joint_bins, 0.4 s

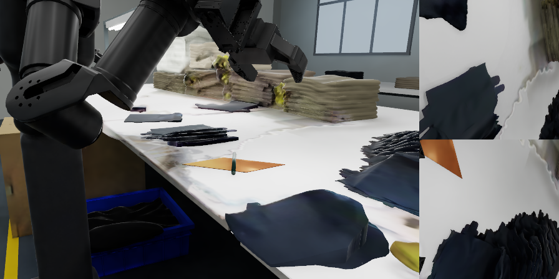R joints 9 -37 -48 -141 6 81 81, 374 -457 257, 76 28 -59, 36 -93 2, 94. L joints 50 29 86 -149 49 61 -53, 264 433 256, 75 -32 -58, -40 -92 -2, 94. Camera -81 -972 300, 48 84 -24, 87 -49 1

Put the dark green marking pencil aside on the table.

150 85 128 145 88 121 99 255 128 128 128 128 128 128 128 255
